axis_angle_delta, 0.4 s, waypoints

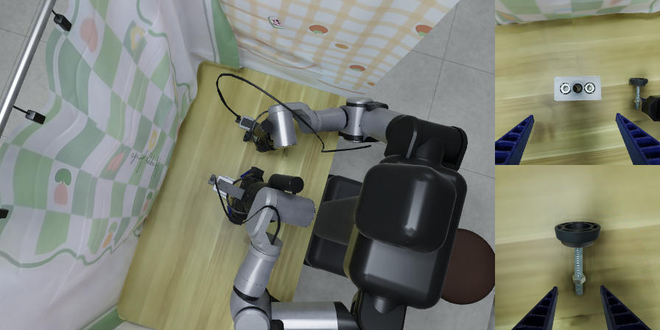R 376 -202 85, 24 -3 -97, -10 -100 0, 46. L 398 24 341, 47 -6 -88, -11 -99 1, 90. Camera 346 81 1423, 4 -13 -99, -95 -30 0

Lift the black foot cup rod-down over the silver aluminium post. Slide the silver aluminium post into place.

right position: 1.5 -0.2 -6.6; rotation: -0.73 -0.39 0.56 0.1; gripper: 4.5
left position: 3.2 -0.7 -6.0; rotation: 0.41 0.67 0.62 0.1; gripper: 9.0
